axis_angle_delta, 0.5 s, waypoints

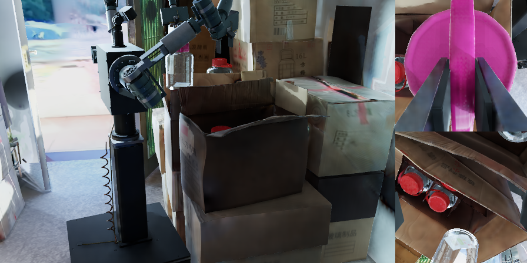R 484 -80 1255, 15 24 -96, -89 -39 -24, 80. L 390 325 1282, -1 -46 -89, -99 15 -6, 12. Camera -295 -1652 1468, 35 87 -34, 93 -38 0

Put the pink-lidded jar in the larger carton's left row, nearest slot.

right position: 6.0 -8.7 -9.7; rotation: -0.76 -0.26 0.60 17.7; gripper: 8.0
left position: 0.0 1.2 -10.1; rotation: -0.36 0.86 -0.36 0.5; gripper: 0.0
